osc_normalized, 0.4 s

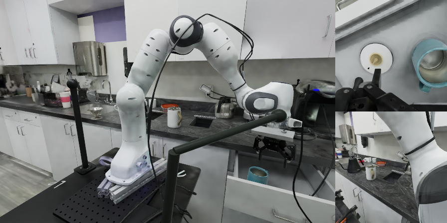R 167 -591 -2, -6 -5 -100, 42 90 -7, 88. Camera -553 -419 389, 88 39 -26, 41 -91 0

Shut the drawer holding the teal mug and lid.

[-0.068, 0.346, 0.045, 0.050, -0.132, -0.163, 0.23]
